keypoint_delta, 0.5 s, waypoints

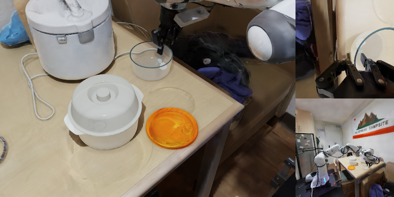R 58 704 925, -13 98 -12, -72 -18 -67, 36. Camera 758, 0 72 70, 100 0 0

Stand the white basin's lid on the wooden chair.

R503470500503501503497500497
